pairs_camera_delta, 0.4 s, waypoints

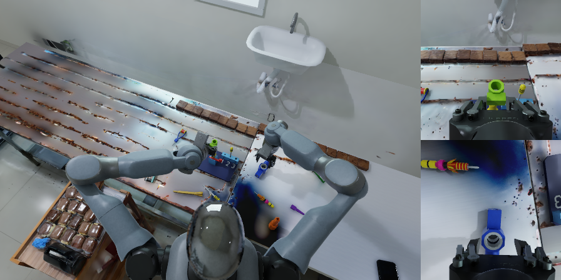R 271 128 1324, -1 53 85, -80 -51 31, 59. L 11 29 1226, 30 -12 95, 90 37 -24, 32. Camera 1229, 2 -56 -83

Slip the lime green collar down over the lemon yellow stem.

R: position x=+8 y=+1 z=+8 rotation rx=-2.3 ry=+0.9 rz=+1.3 grip=+1 | L: position x=-2 y=-2 z=+6 rotation rx=+0.5 ry=-0.2 rz=-0.5 grip=-13
